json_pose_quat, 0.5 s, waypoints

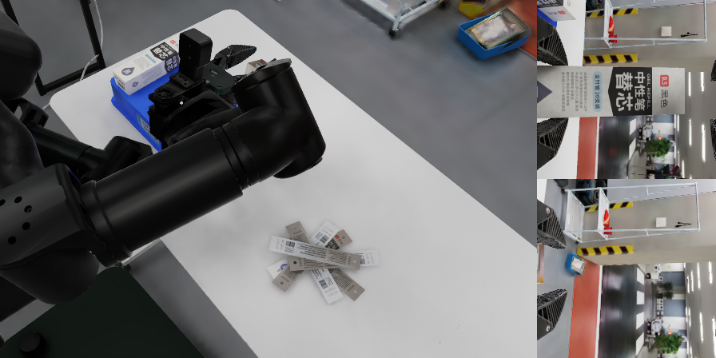R 539 0 319, 98 10 -16, 10 -100 -2, 47. L 496 8 146, 100 2 -10, 2 -100 2, 55. Camera -43 -610 1064, 42 43 -80, 72 -69 1
{"right": {"position": [0.539, 0.000, 0.319], "rotation": [0.037, -0.760, -0.031, -0.648], "gripper": 0.047}, "left": {"position": [0.496, 0.008, 0.146], "rotation": [0.001, -0.740, -0.013, -0.673], "gripper": 0.055}}

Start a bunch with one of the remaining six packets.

{"right": {"position": [0.523, -0.109, 0.300], "rotation": [0.018, -0.858, -0.003, -0.513], "gripper": 0.048}, "left": {"position": [0.496, 0.079, 0.172], "rotation": [-0.001, -0.831, -0.007, -0.557], "gripper": 0.048}}
